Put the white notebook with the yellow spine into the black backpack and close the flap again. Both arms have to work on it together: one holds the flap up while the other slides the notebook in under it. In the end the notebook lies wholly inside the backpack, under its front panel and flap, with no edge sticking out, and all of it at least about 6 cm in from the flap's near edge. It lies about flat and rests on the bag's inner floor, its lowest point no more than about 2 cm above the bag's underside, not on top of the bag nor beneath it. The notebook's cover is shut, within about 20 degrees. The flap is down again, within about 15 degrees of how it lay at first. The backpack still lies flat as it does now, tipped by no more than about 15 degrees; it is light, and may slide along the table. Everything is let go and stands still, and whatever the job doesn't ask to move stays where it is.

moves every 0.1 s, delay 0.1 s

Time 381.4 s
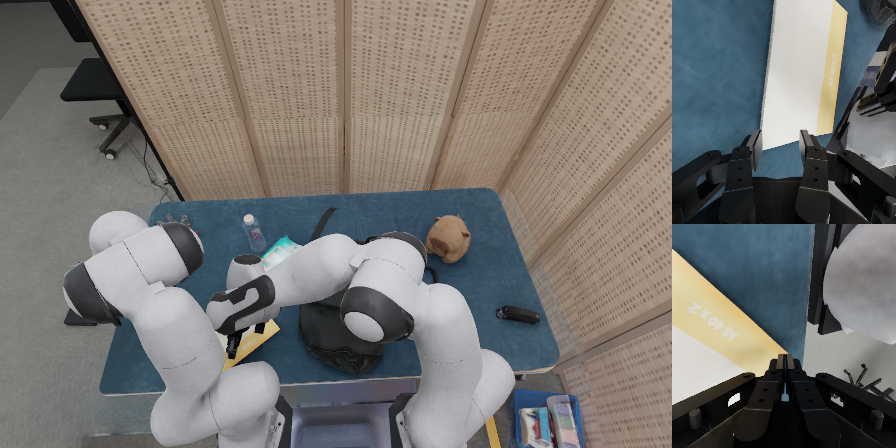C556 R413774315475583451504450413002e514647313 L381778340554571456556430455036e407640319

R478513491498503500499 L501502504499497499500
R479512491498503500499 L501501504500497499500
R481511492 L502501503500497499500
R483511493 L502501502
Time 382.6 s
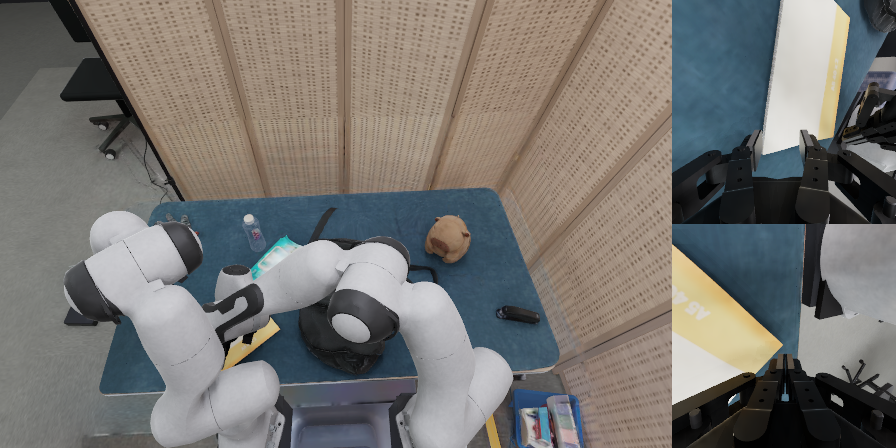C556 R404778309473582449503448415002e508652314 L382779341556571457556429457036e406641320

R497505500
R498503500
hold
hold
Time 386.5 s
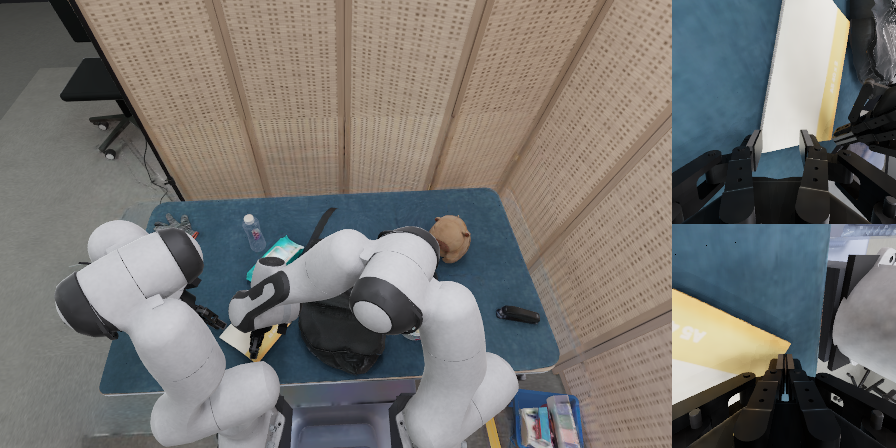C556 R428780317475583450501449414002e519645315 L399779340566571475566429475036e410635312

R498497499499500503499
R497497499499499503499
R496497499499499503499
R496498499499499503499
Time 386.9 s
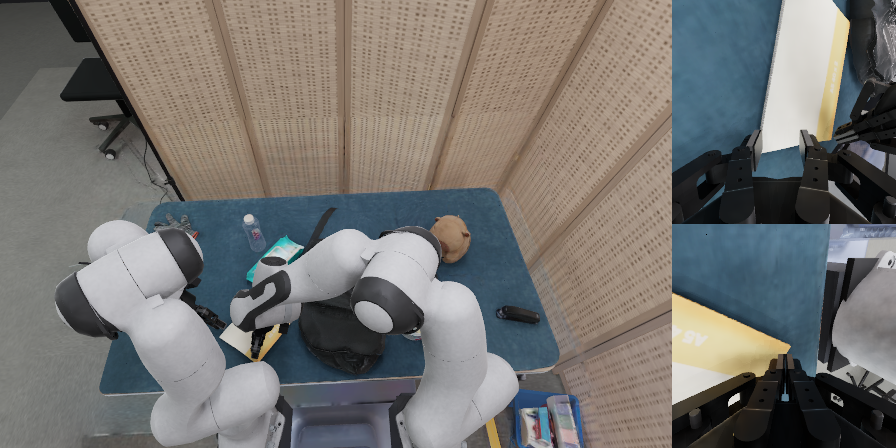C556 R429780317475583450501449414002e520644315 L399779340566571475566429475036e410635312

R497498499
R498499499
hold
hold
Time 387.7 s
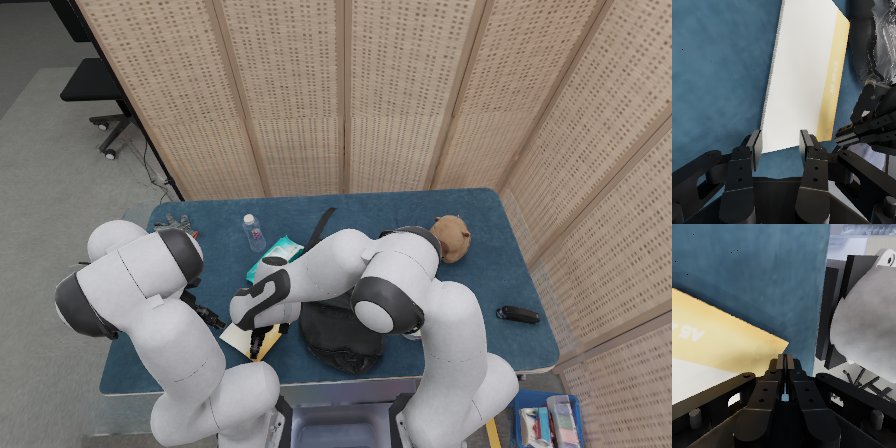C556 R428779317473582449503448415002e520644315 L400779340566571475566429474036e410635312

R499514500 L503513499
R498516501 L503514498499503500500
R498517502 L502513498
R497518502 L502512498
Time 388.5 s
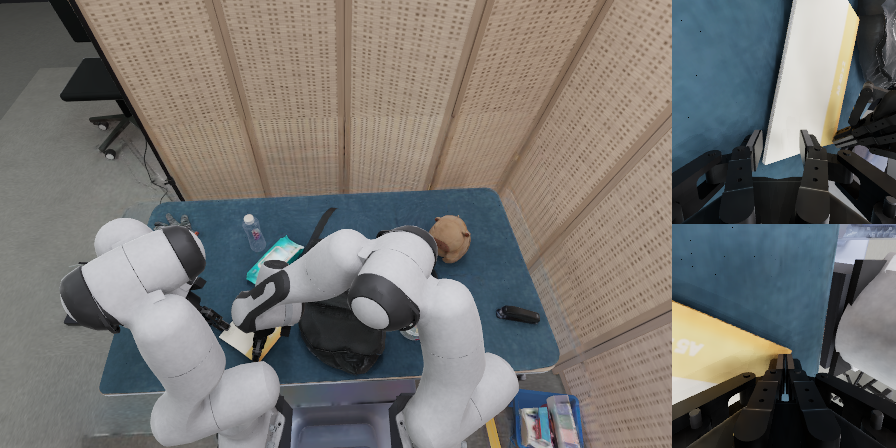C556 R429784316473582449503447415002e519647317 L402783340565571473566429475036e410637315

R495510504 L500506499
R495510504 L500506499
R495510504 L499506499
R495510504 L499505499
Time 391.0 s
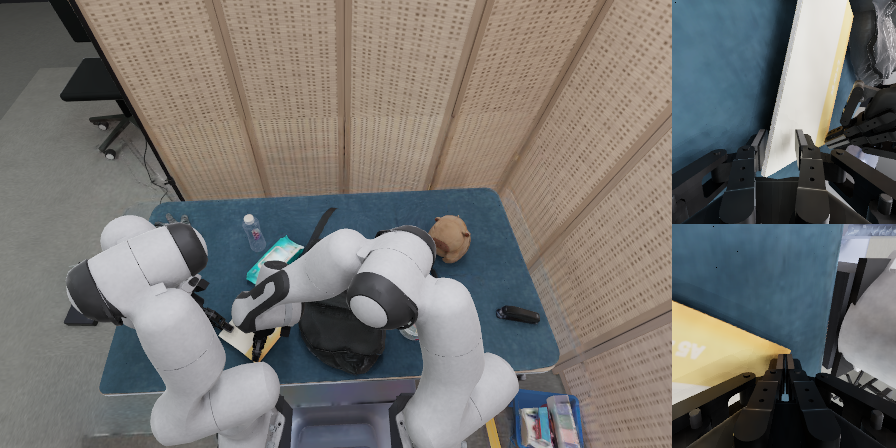C556 R429784316473581449503447415002e518647318 L405784339569566470561425474028e409639318

L500498499501500502506
L498497500
L499496499
L499497499
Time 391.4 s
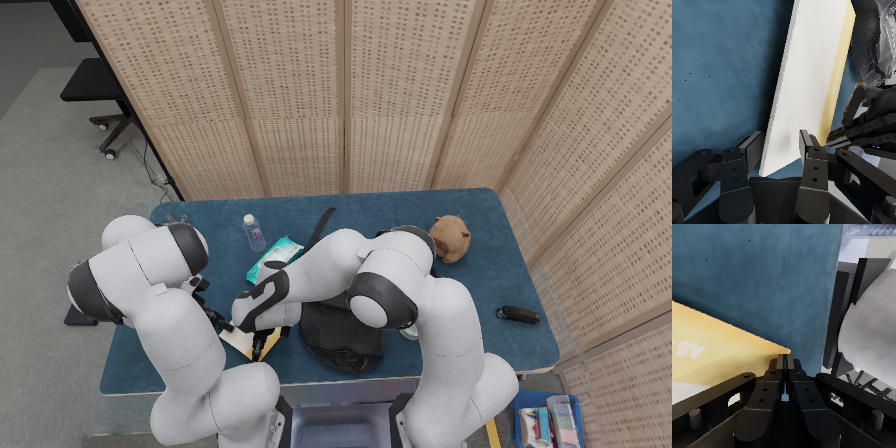C556 R429784316473581449503447415002e518647318 L405784339569566470561425474035e409640319

L499497499
R499504501 L500493498500499499500
R498508503 L500490496500498498500
R498508503 L501487496497498493493
R498508503 L501484495495498488493
R498508503 L502484495494499482489
R498508503 L502486495493499479494
R498508503 L502489495494500477489
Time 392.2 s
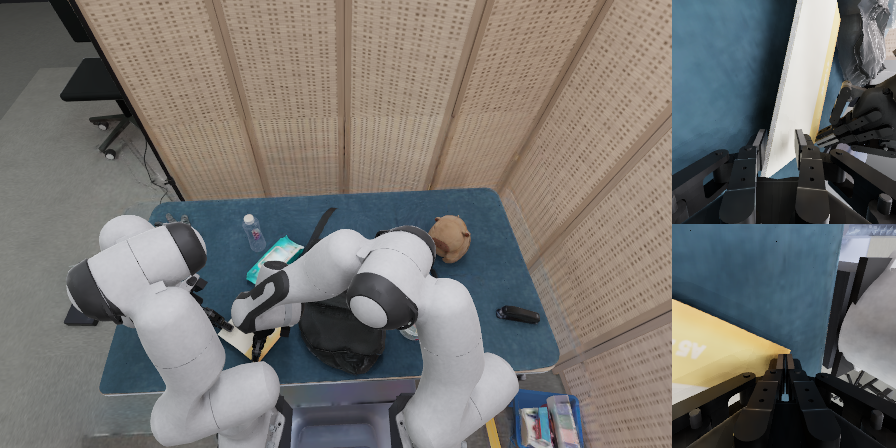C556 R428784316473582449503448415002e518647318 L405781339574559469554419477025e408641320

R498508503 L503491495494500477494
R498508503 L504493496495500480485
R498508503 L504493498496500482489
R498508503 L503492499497500486486
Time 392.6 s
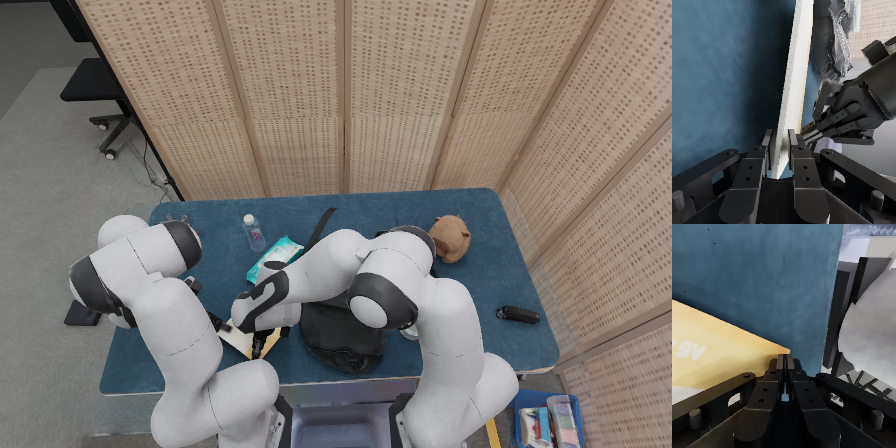C556 R428784316473582449503448415002e518647318 L406780338584543467538410479012e402648326

R498508503 L502495499497500491490
R503495510 L502493500496500493491
R508483516502501499499 L503491499497499495491
R508482517 L503491499497499496491
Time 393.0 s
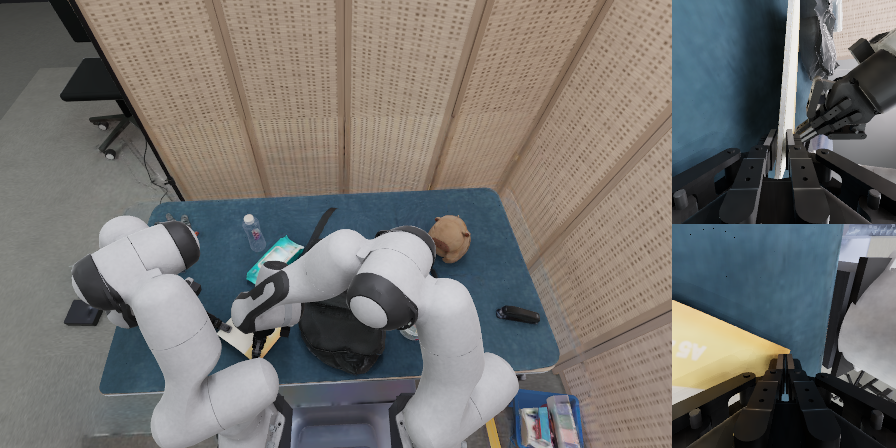C556 R428784316473582449503448415002e519647317 L406780338587537466531407478009e400652328

R518474522504502497514 L502492498497499497491
R529470524505502494500 L502493498497498498493
R533471518504502493500 L501494498497498498493
R541469513505502491500 L500494498497499499493
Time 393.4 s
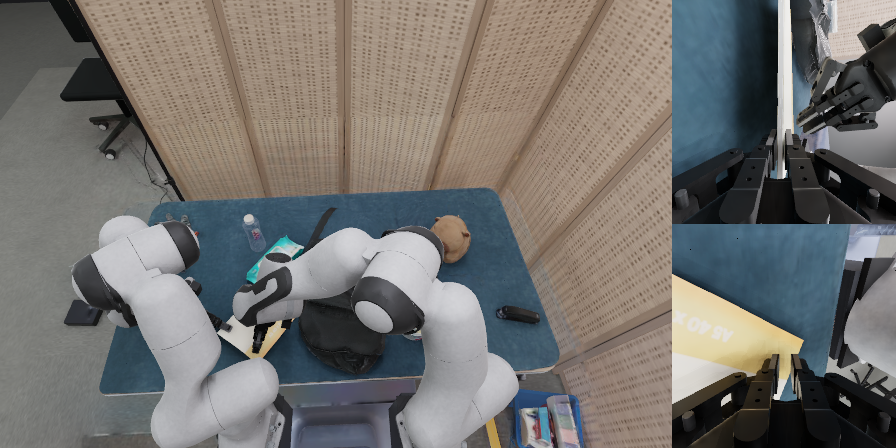C556 R430779323472584454502452412014e521643314 L407779338588535466529407479007e399652328

R545468511507502489500 L499494499
R547469510507502488500 L498495500
R551469510508503487512 L498495500
R554470510509503487512 L498494500
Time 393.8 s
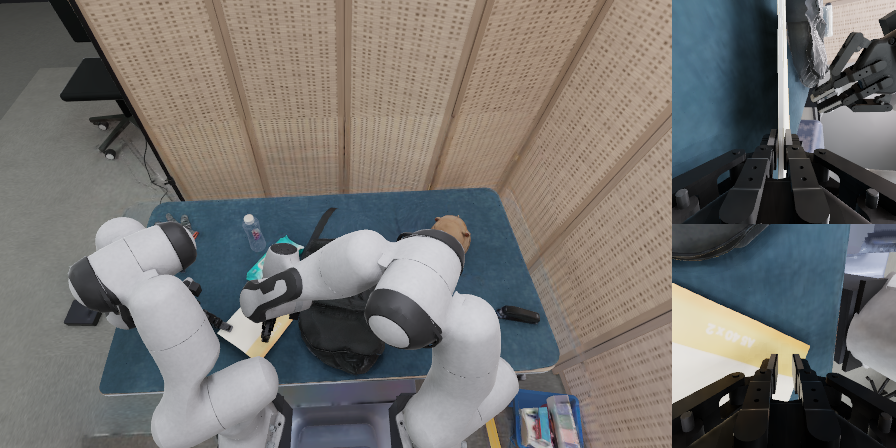C556 R439772329476589462497460408017e527636306 L407778338589533467528406481006e398652328

R556472510510504486509 L498493500
R545479505507503488500 L498493500
R546481502508504488511 L498491500
R550482500509504486511 L498490500
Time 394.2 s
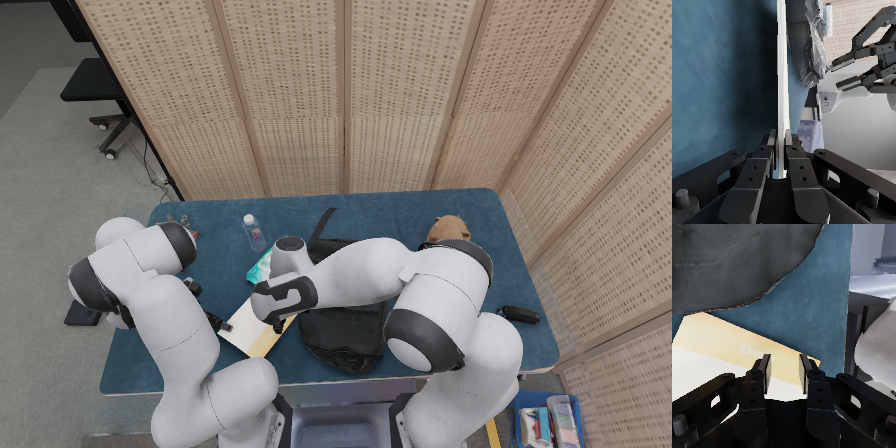C556 R449765334482594472492471405027e533631297 L407778338589533467528406481006e398652328

R549484500509505486511 L497490500
R554486496512506485508 L497488500
R557488492514506484505 L497486499
R550491491512505486506 L497486499
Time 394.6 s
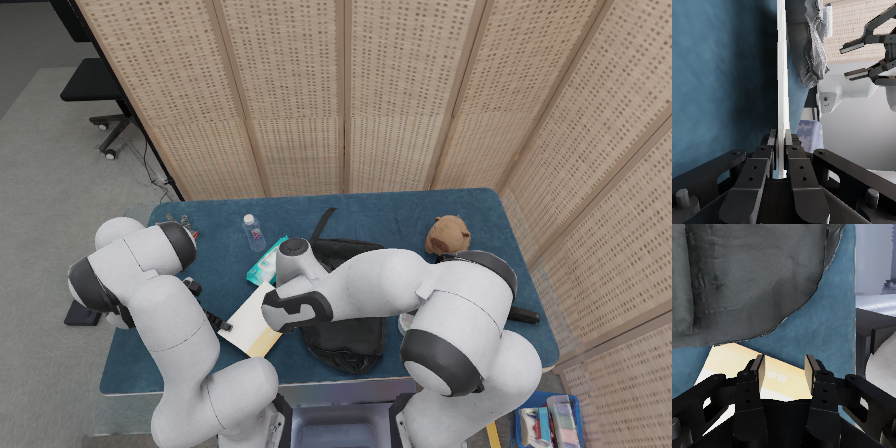C556 R460762336491598483487482403041e538627289 L407778338589533467528406482006e398652328

R550495486514506486505 L497484498
R550499482516507486505 L498481497
R544501482514506488505 L498481497
R545504479516506487500 L498479496
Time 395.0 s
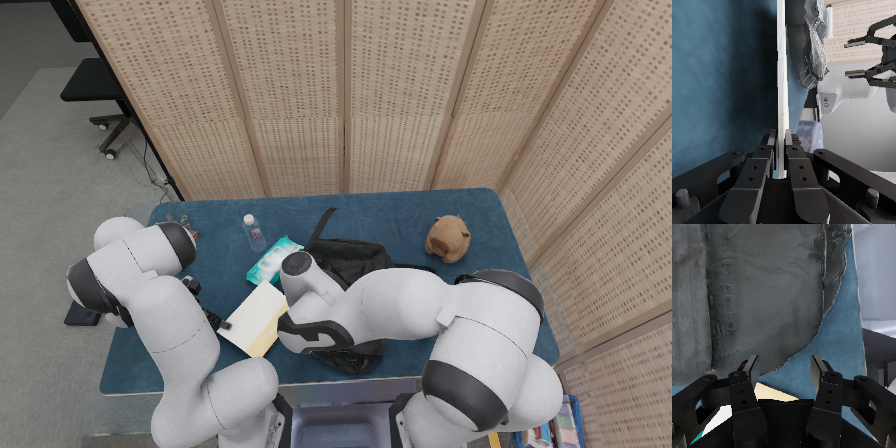C556 R474761332503600497481497402049e543625278 L407776339588533467529406482006e399651327

R548505479517506487500 L498478495
R544504482516506488500 L499478495
R547505482517507487508 L499476494
R549505484518507487508 L499475494
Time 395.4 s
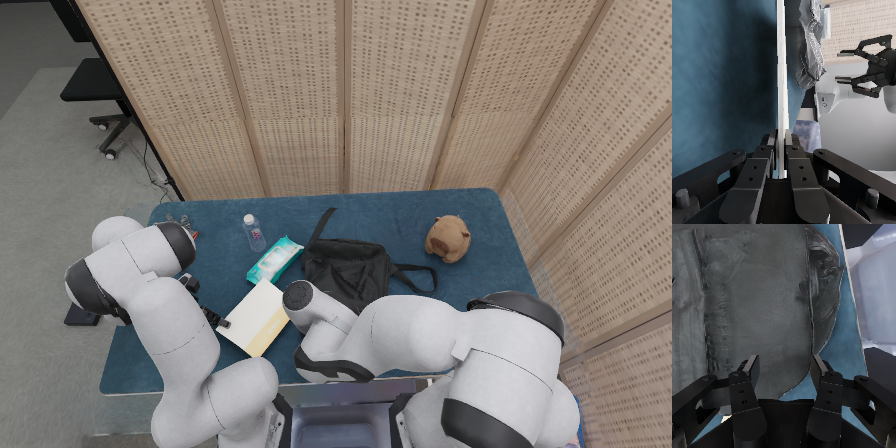C556 R482763326513599508479510403050e546624269 L406774339588533467529406482006e399649326

R546504487517507488506 L499476493
R544503489517506488505 L499476493
R541502493516506489505 L499476492
R538501495514506490500 L499477492
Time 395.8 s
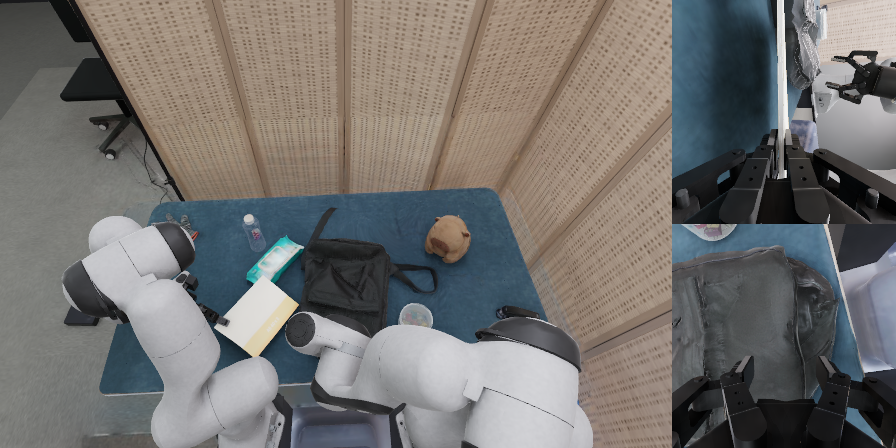C556 R493766319522595521477526406062e549625259 L406770339588533467529406482006e400647324

R535500498513506491500 L499479492
R532499500511505491500 L499480492
R528497502510505492500 L499482492
R523496504508504493500 L499481492
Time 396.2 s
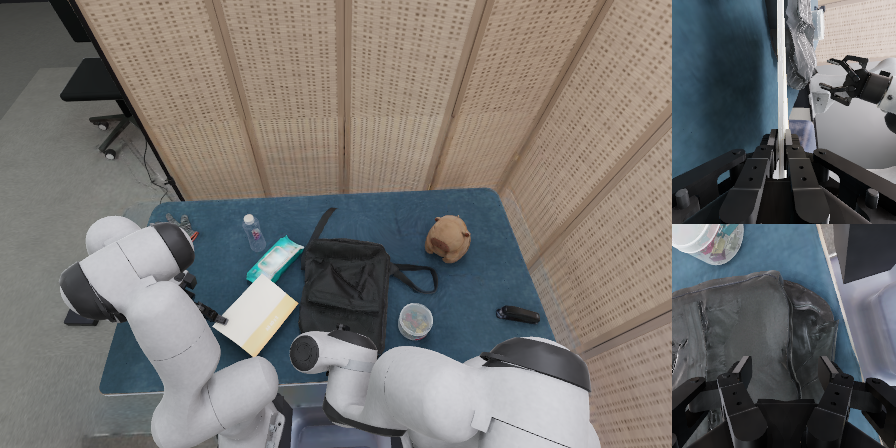C556 R498767317526592527477534409062e551626254 L406768339588533467529406482006e400646322

R518496506506504494500 L499480492
R516496507505504495500 L499479492
R515496507505504495500 L499478492
R515496507505503495500 L499478492
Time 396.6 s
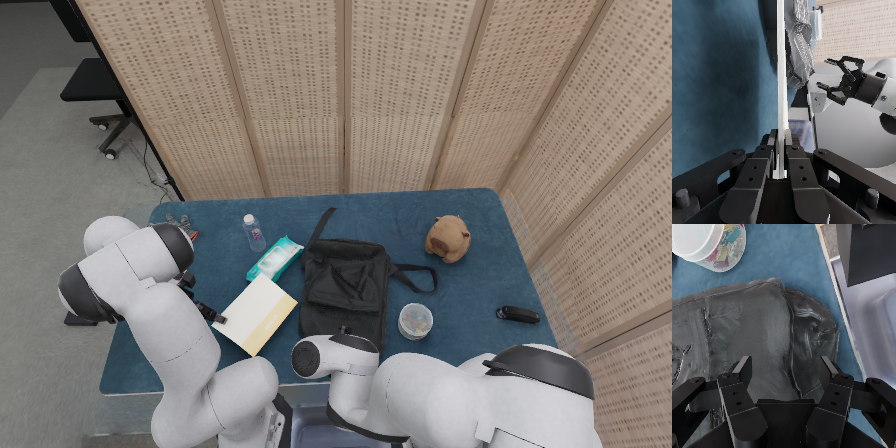C556 R499767317528592529477536410062e551627252 L406765340588533467529406482006e401645321

R515496507505503495500 L500481491
R512497506504503496500 L500484491
R507498504503502498500 L500486491
R503499502 L500487492
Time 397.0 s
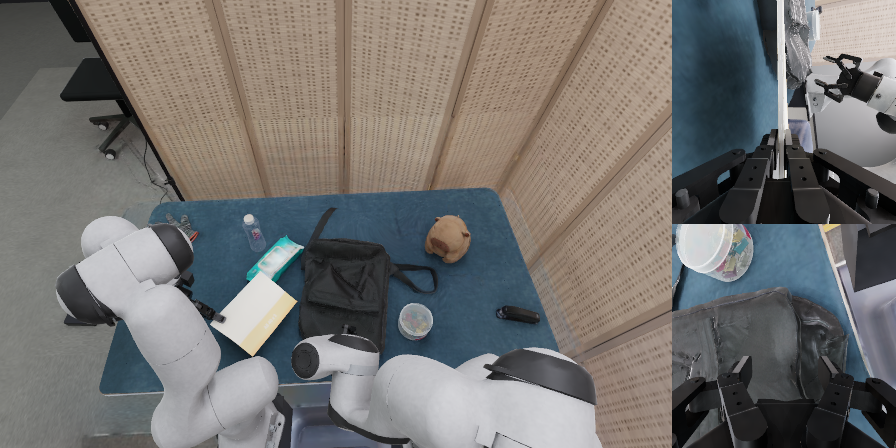C556 R502767318532589532476540412062e551627251 L406764339588534467529406482006e401644320

L500488492
L500488492
L500489493
L501492496
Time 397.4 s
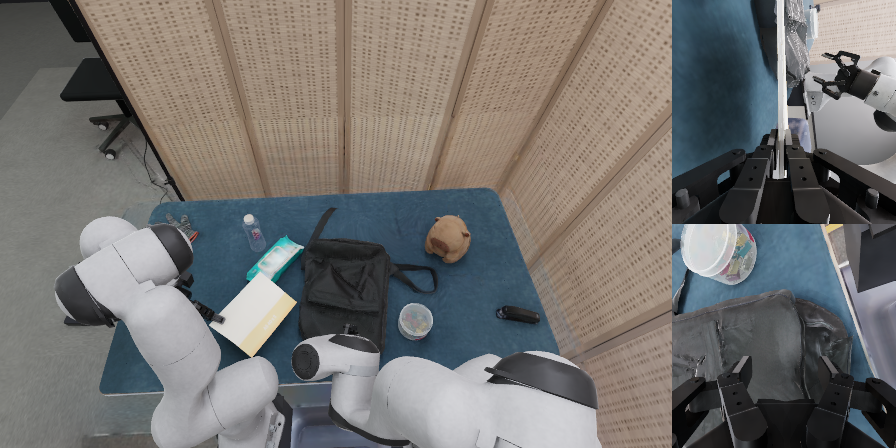C556 R503766319532589533475541412062e551627250 L405762338588533466528406482006e402643319

L501496498
hold
L502502500
L501503501
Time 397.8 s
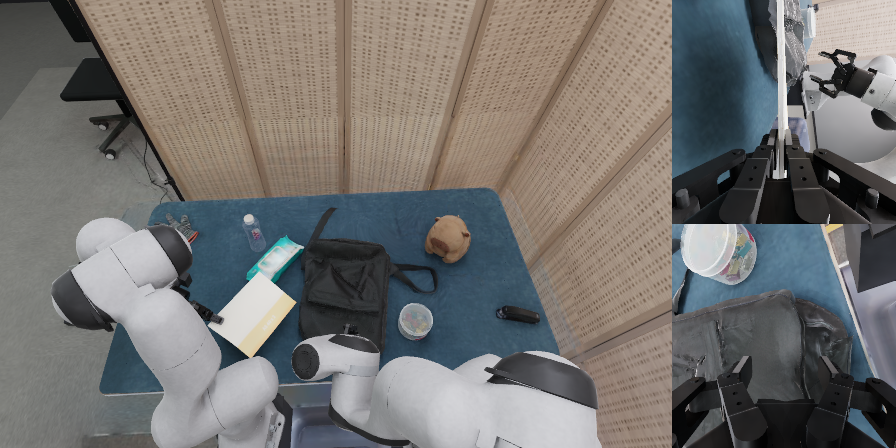C556 R503766319532589533475541412062e551627250 L405760337588533467529406481006e403641317

L500503501
L499503501
L498503501
L498503501
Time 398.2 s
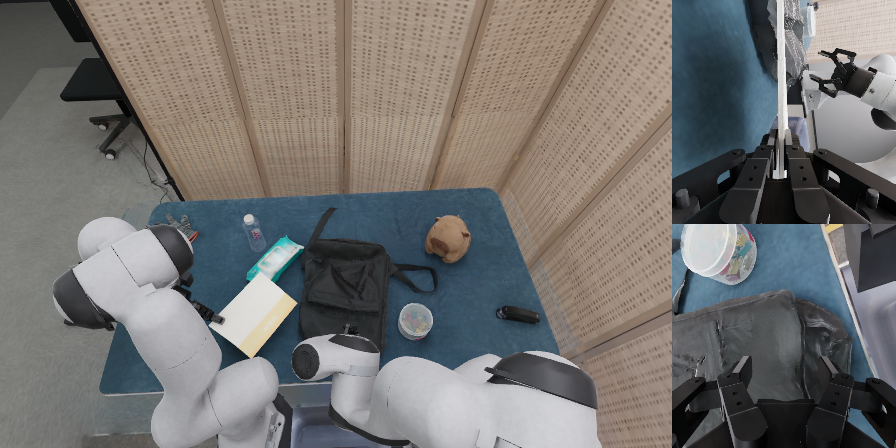C556 R503766319532589533475541412062e551627250 L406760337588533466528406481006e403641317

L498503501
L499503501
L499503501
L499503501
L499502502
L499502502
L499501502
L499501502
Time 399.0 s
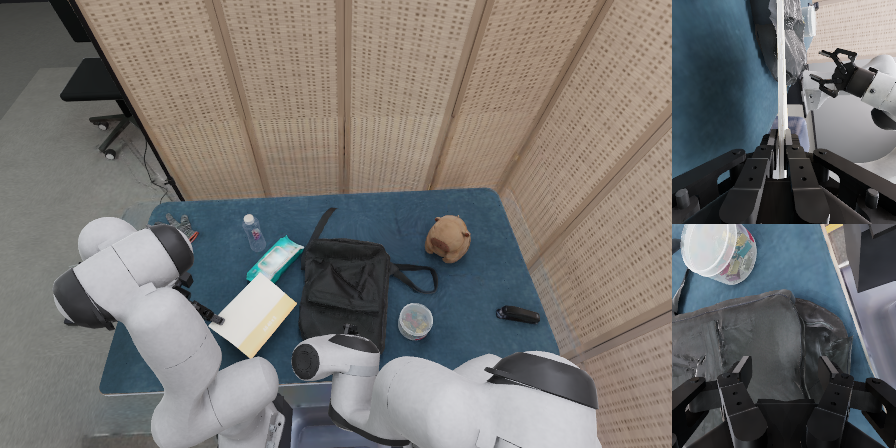C556 R503766319532589533475541412062e551627250 L406760337588533466528406482006e403641318

hold
hold
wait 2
R500510501
R500521502
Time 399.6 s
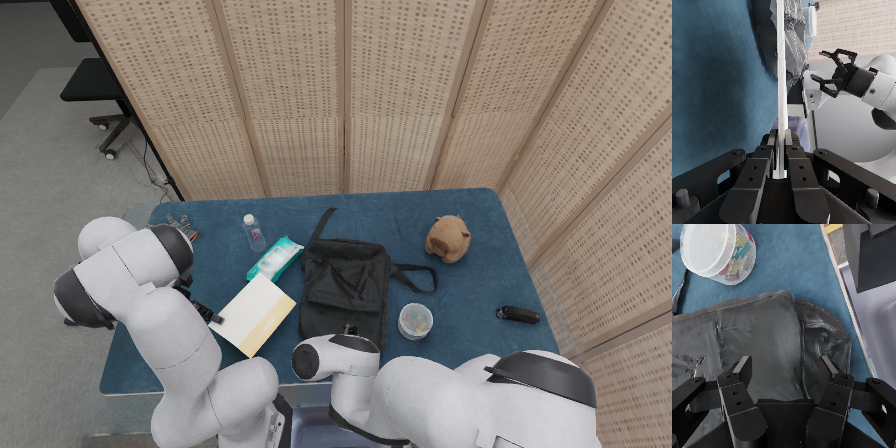C556 R503767318532589533476541412062e550627251 L405760337588533466529406482006e403642318

R501528504
R501531505
R501526507497502501500
R499520510497502501500
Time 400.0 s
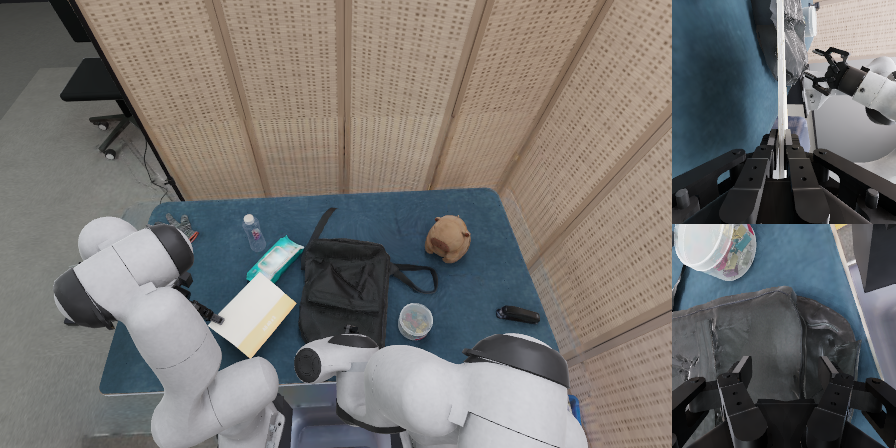C556 R504773320533588535478543412062e544626257 L405760337588533466529406482006e403642318

R497511513498502502500e483500522
R497504514499502502500e488501510
R497494513500501503500
R499486512
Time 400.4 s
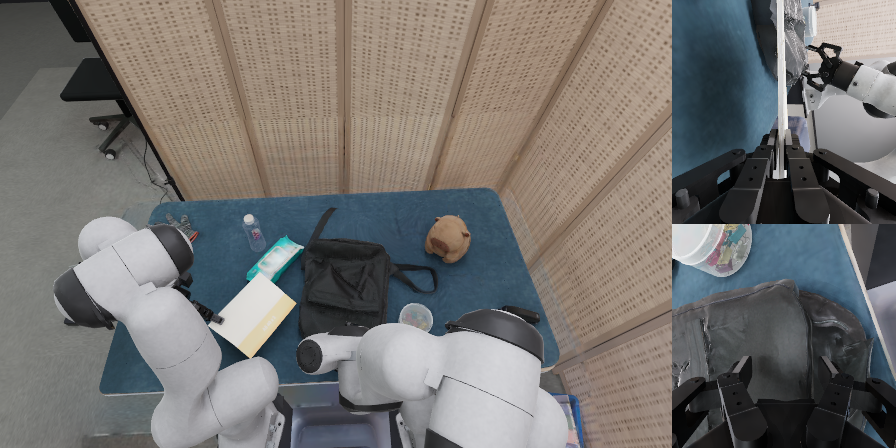C556 R504776324533589532475541412062e539626264 L405760337588533466529406482006e403642318

R500477511501498504493
R500469512503497505493
R502462513505495506483
R505458514506495507488
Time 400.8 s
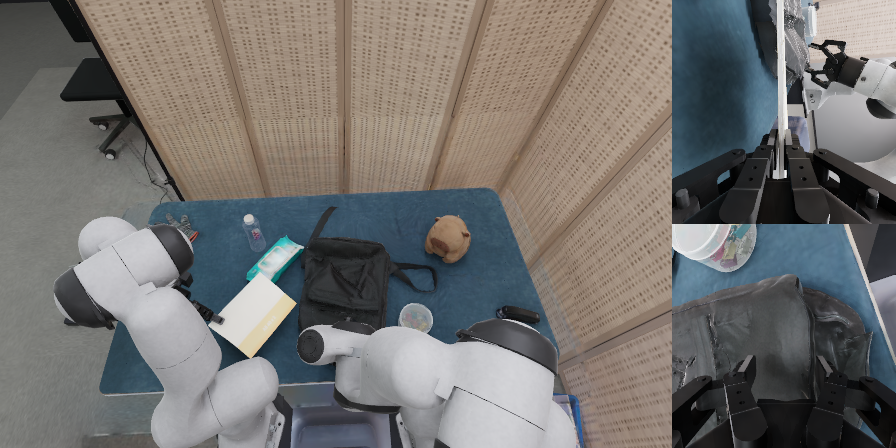C556 R503771326528591530474538411052e544626258 L406760337588533466529406482006e403642318

R507456516507494508476
R508457517507494509485
R509463516506495509471
R509469515504495509481e596501538
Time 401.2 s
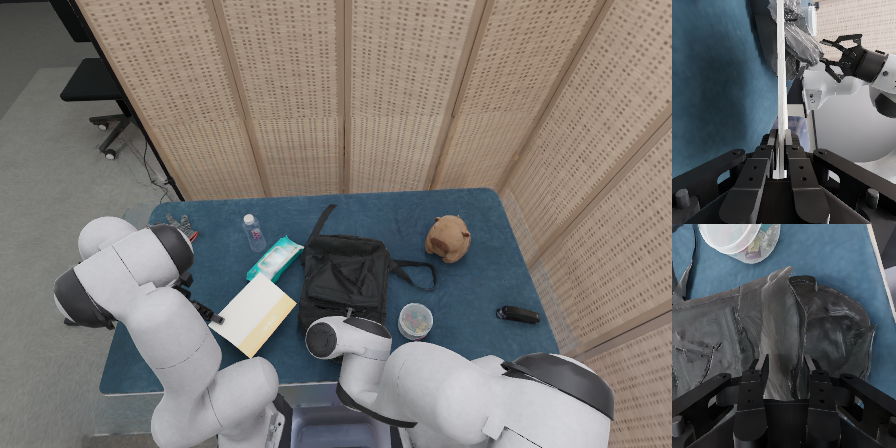C556 R502761330520591536476540412030e555627251 L406760337588533466529406482006e403642318

R508479510503497508474e581503539
R506486506502498507480e565505531
R504490502501499505488e547506519
R501496495500499503491
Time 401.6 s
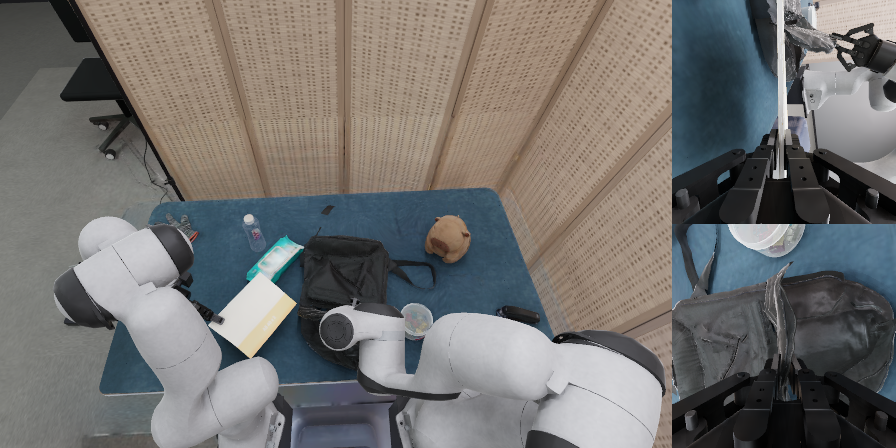C556 R504755336513591539476542412008e572627259 L405760337588533466529406482006e403642318

R501495494498500502493
R501492496497500501493
R503483503494501502493
R504473509490501502493
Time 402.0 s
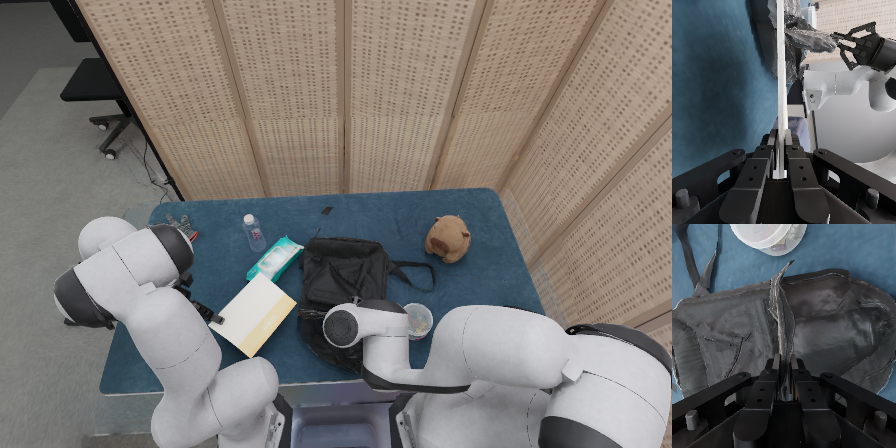C556 R504754336512592538476540412007e578628262 L406760338588533466529406481006e403642318

R506465517487502503493
R507460523484502504493
R508460528482502504493
R508462530481501505493
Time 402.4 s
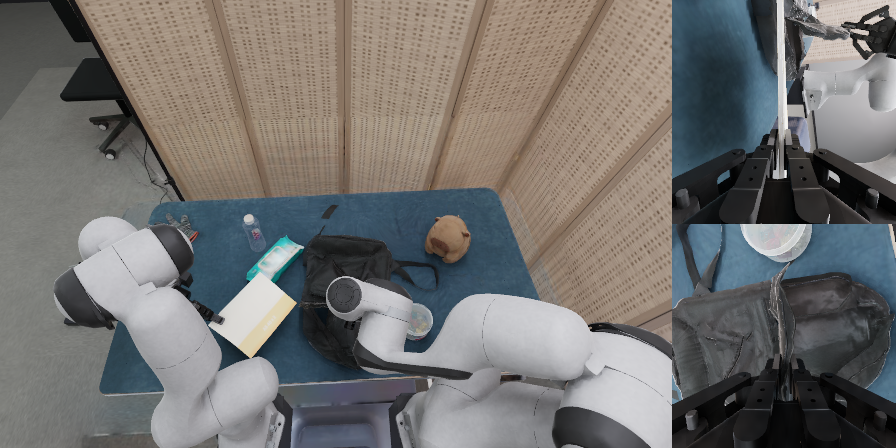C556 R506746342511596527473529408007e583629263 L406760338588533466529406481006e403642318

R507468530481501505493
R505474528482500504493
R503480524484500503493
R499487516489499502493
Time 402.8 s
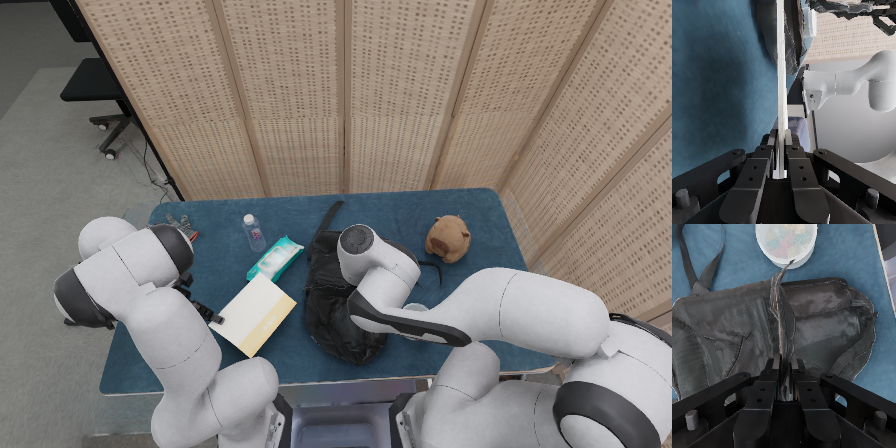C556 R510736351508599510470512406007e585629267 L406761338588533466529406481006e403642318

R498490513490499501493
R498492510491499502493
R498492510491499502493
R499491510491499502493
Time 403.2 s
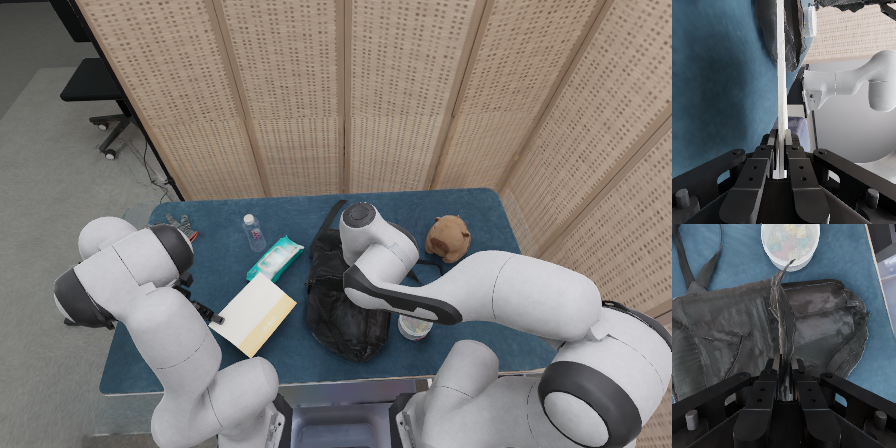C556 R511734356507600502468504405007e581628272 L406761337588533466529406481006e403642318

R499491509492499502493
R498491508492499502493
R498492507493499503493
R498492507493499503493
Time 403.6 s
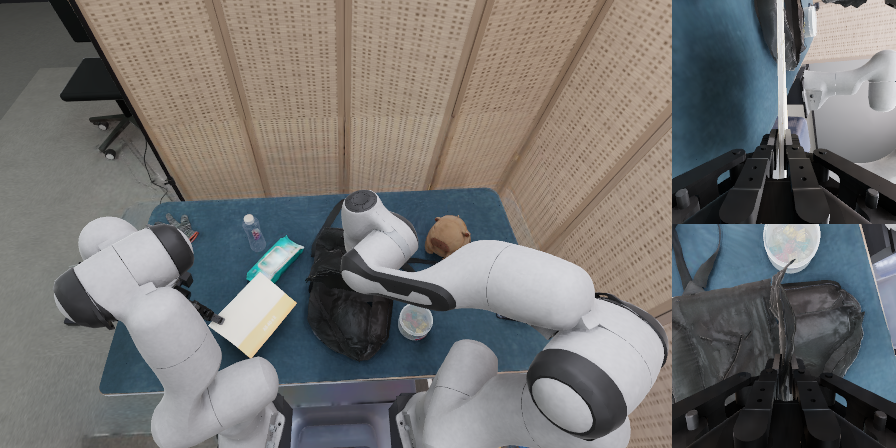C556 R512732359507600497468499405007e579627275 L406761337588533466529406481006e403642318

R497493505494498503493
R496494503495498502493
R496495500496498502493
R495495499497498502493
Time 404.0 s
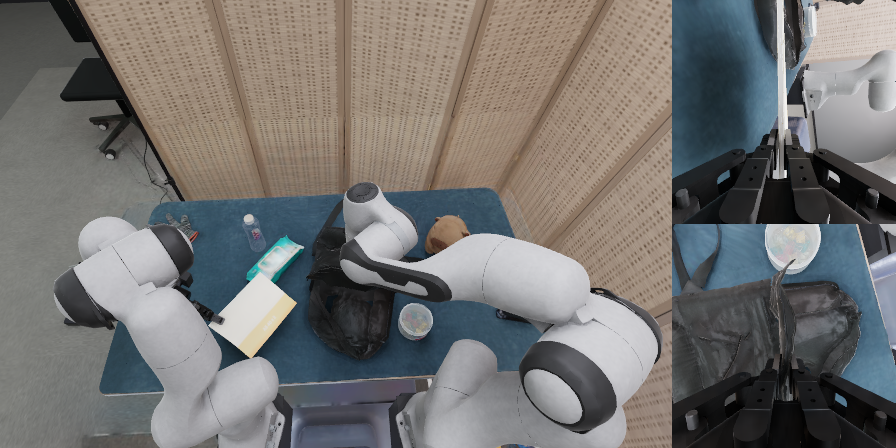C556 R512732361507600494467497406007e578627276 L406761337588533466529406481006e403642318

R495496498497498502493
R496495498497498503493
R496496498497498503493
R496497498498499502493
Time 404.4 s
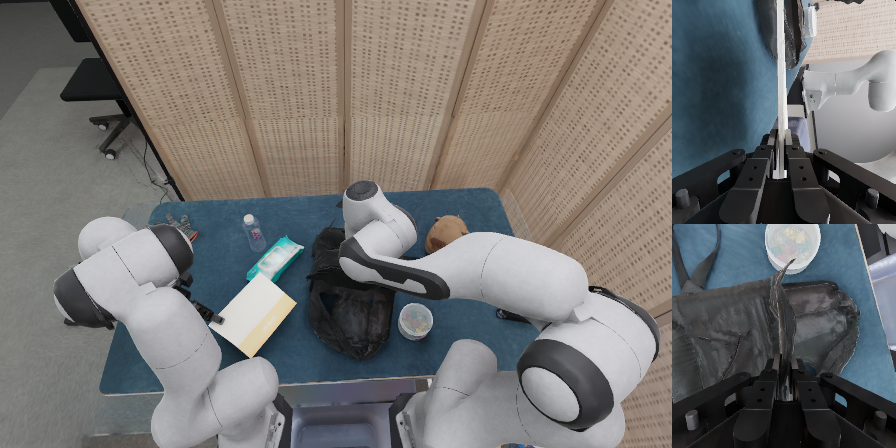C556 R512731361506600493468495405007e577627277 L406761337588533466529406482006e403642318

R496498498
R497499498
R498500498
hold
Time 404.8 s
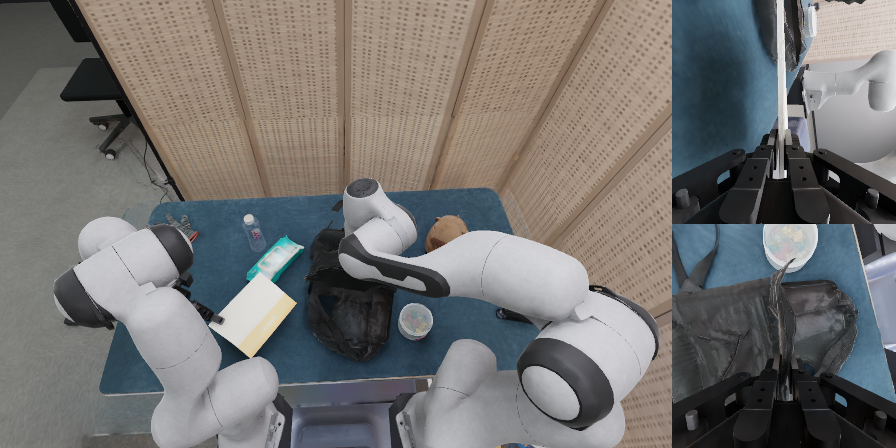C556 R511731361505600492469494405007e577627277 L406761337588533466529406482006e403642318

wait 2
L514499494499498500494
L528498488498497500494
L534497485497497501494
L541494482497496502494
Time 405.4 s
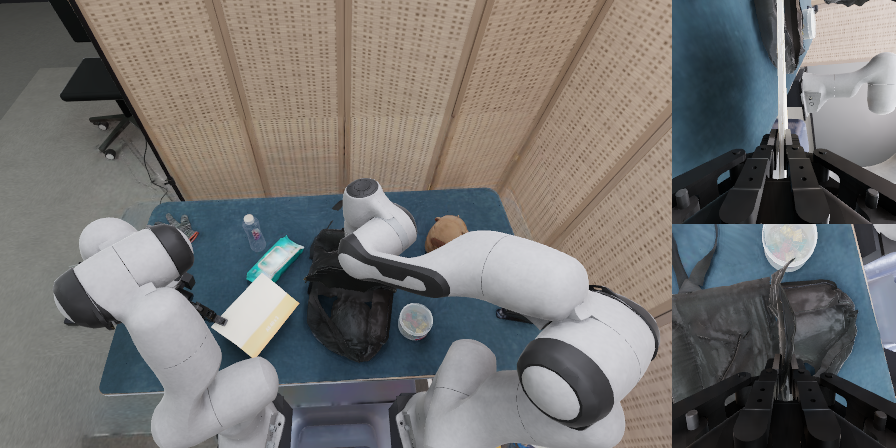C556 R511731361505600491469493405007e577627277 L409761336589532467528405483006e403641317

L544491482496496503494
L542490484496496504494
L543489483496496504494
L545489483495496504494
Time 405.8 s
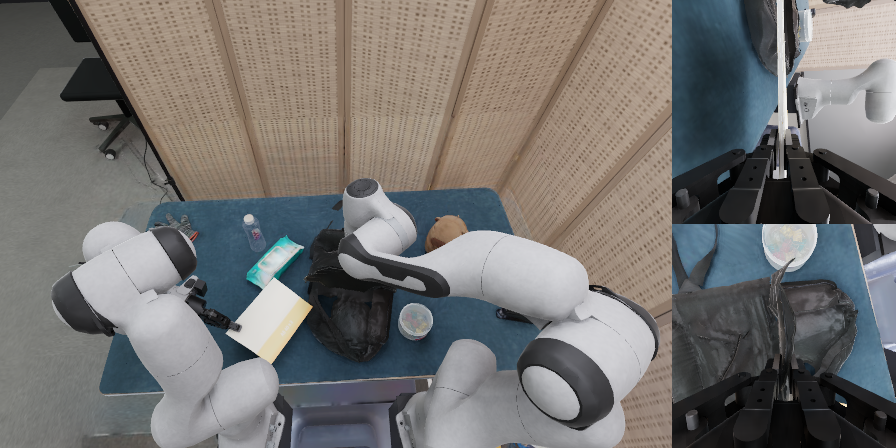C556 R511731361505600491469493405007e577627277 L421761331590531470528405486006e407637313

L541490484496496504494
L544492485496496504494
L546493486496495504494
L539494489496496504494
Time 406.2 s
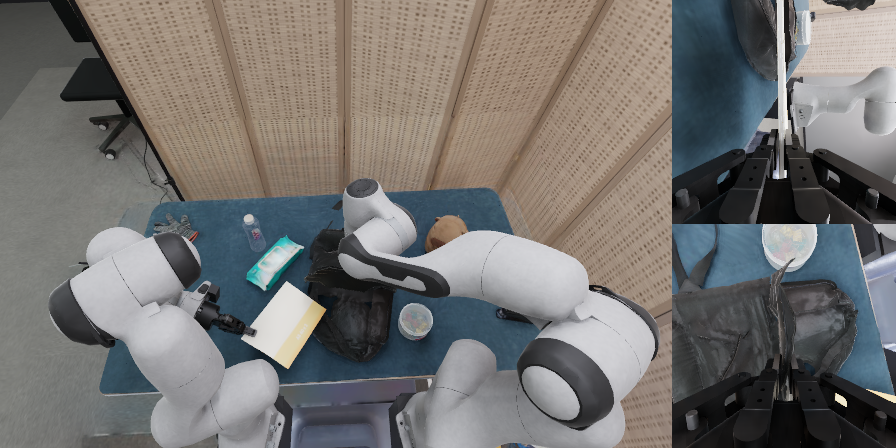C556 R511731361505600491469493405007e577627277 L434760327591530473529405491006e412633307

L541495492496496504494
L543497496497495504494
L534497499497496504494
L536499503498496504494
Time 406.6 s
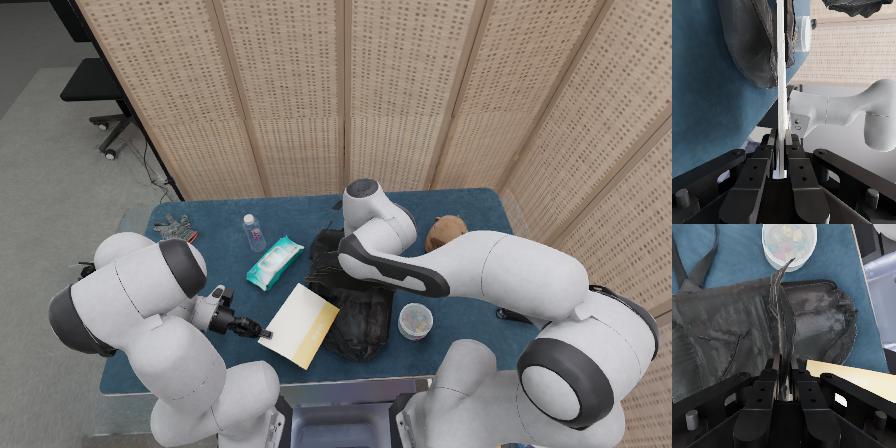C556 R511731361505600491469493405007e577627277 L444760326592531477530405495006e415630304

L538501509498496504494
L530501509498497504494
L533503510498497504494
L536504514499496504494
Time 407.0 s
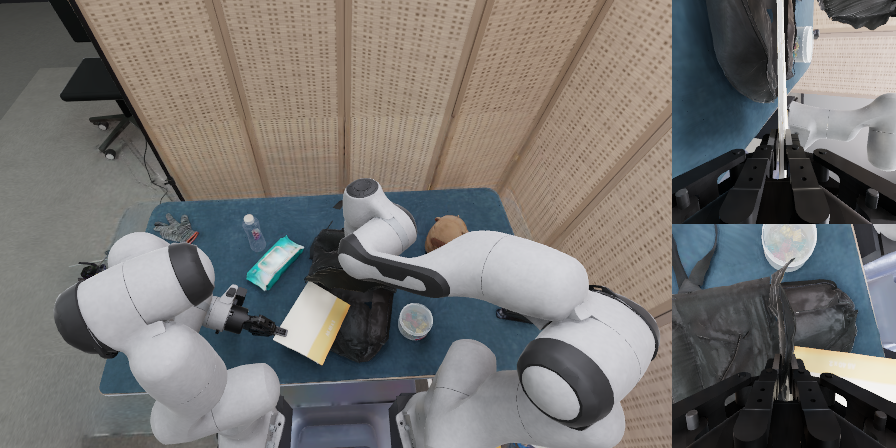C556 R511731360505600491469493405007e577627277 L454761328593532481533405497006e419629302

L540505517499495503494
L542506517500495503494
L539507517500495503494
L536507517501495503494
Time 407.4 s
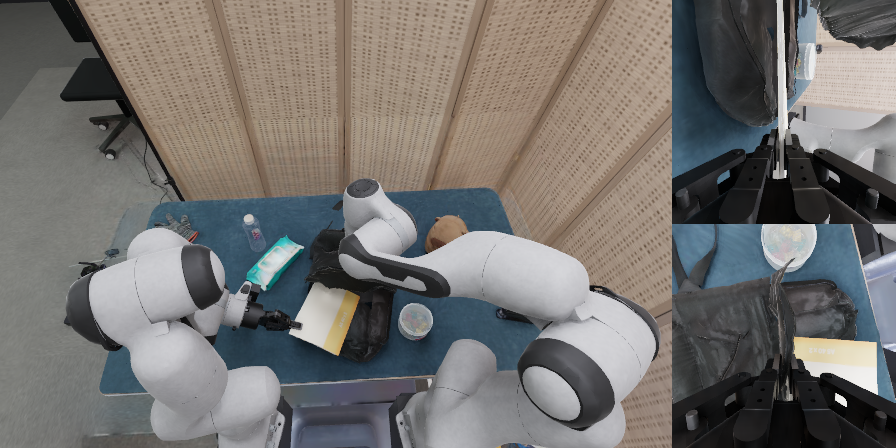C556 R511731360505600491469493405007e577627277 L465764334593534487535406499006e422629304

L533508517501495502494
L531508517502495502494
L528510516503496501494
L527511516504497501494
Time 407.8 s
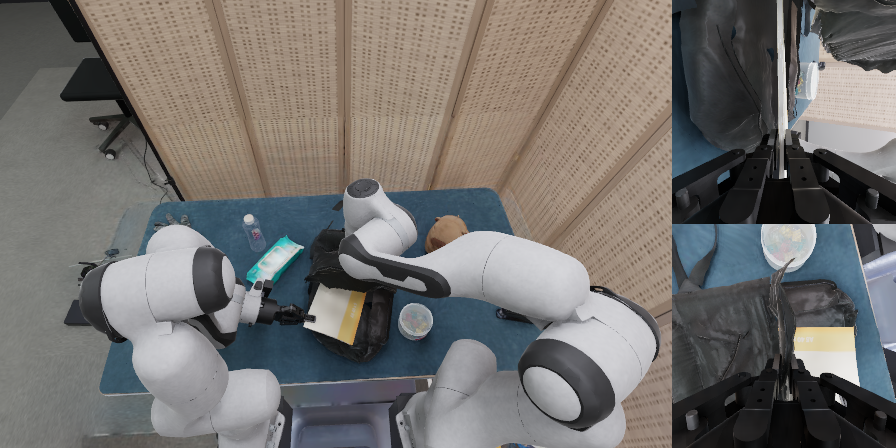C556 R511731360505600491469493405007e577627277 L474766340593537494537407500006e426629305

L525511515504498500494
L524511515504499500494
L522510514504500500494
L521510512504500500494
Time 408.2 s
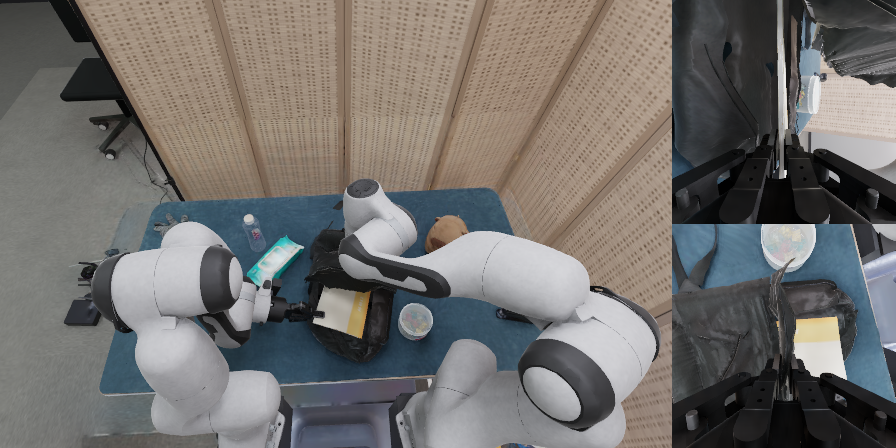C556 R511731360505600491469493405007e577627277 L480768344593538499538407498006e429630307

L521509510504500500494
L520508507503501500494
L520506504503501500494
L520505503
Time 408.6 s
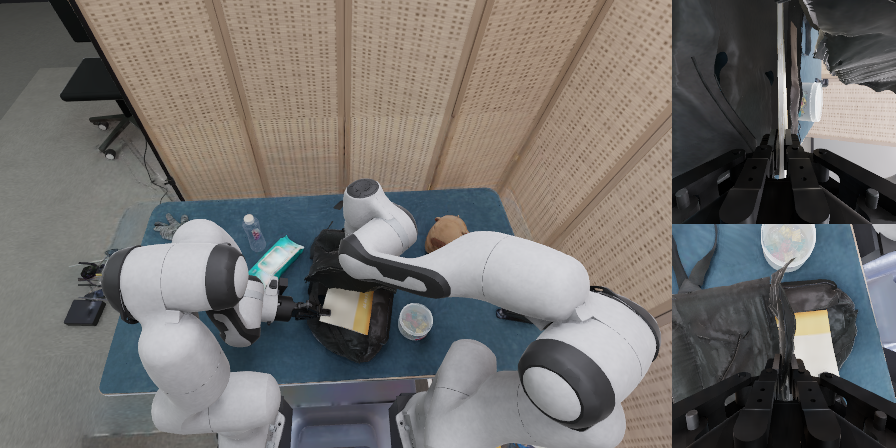C556 R511731360505600491469493405007e577627277 L485770346593538502538408496006e430632310

L520504502503501500494
L520504502
L516501501502501500514
L513499501501501501510
